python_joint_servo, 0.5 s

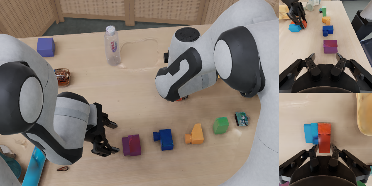R joints -4 24 10 -137 -12 160 -26, 491 -180 19, 0 0 -100, -3 -100 0, 53. L joints 19 15 -35 -154 -87 149 116, 341 54 43, 1 -66 -75, -100 2 -3, 78. Camera -152 37 1078, 53 -7 -84, -13 -99 0
right.servo_j([-0.063, 0.417, 0.172, -2.390, -0.208, 2.796, -0.462])
right.gripper.move(0.053)
left.servo_j([0.323, 0.254, -0.603, -2.687, -1.517, 2.598, 2.017])
left.gripper.move(0.078)

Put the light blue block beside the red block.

right.servo_j([-0.063, 0.409, 0.173, -2.395, -0.208, 2.793, -0.463])
right.gripper.move(0.049)
left.servo_j([0.309, 0.183, -0.599, -2.636, -1.343, 2.550, 1.777])
